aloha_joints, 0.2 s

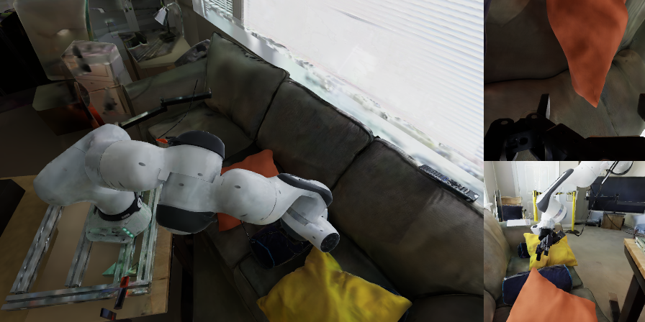R joints -32 64 26 -89 29 120 -81, 597 64 455, -15 79 -59, -65 37 66, 88. Camera 363 -429 1353, 6 62 -78, 99 -10 0
[-0.566, 1.117, 0.462, -1.546, 0.500, 2.091, -1.408, 1.00]

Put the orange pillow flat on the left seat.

[-0.538, 1.138, 0.487, -1.592, 0.542, 2.184, -1.426, 1.00]
